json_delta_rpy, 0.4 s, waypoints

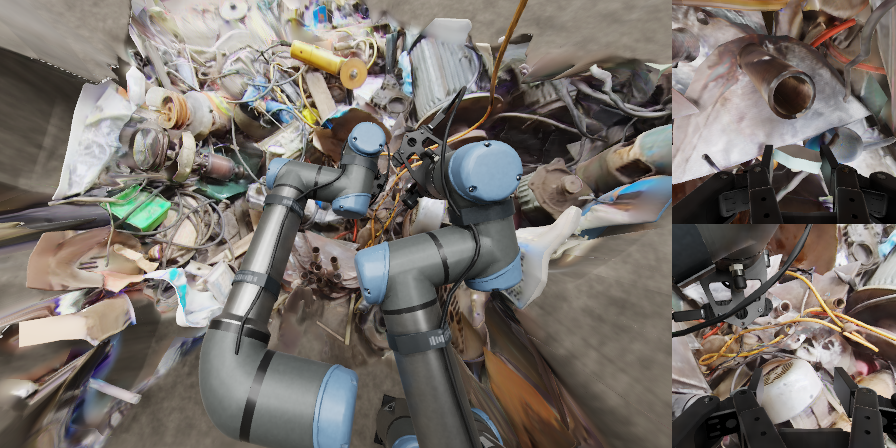R 623 -31 392, 31 7 -95, 83 -50 23, 61. L 644 150 163, -3 14 -99, -92 38 8, 41. Camera 348 85 1009, 21 6 -98, 26 -96 -1

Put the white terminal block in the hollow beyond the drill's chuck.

{"right": {"position": {"x": 0.1, "y": 0.0, "z": 0.3}, "grip": 0.71}, "left": {"position": {"x": -0.8, "y": 0.7, "z": -11.9}, "rotation": {"roll": 0.0, "pitch": 0.2, "yaw": 0.0}, "grip": 0.01}}
